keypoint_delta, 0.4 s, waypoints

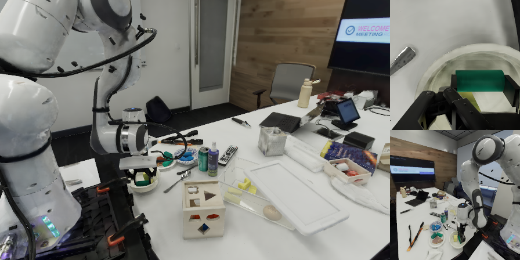R -230 608 700, 0 100 -1, -99 0 -13, 59. Camera 655, 0 45 90, 100 0 0

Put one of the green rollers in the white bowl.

R502504500461501497541501506
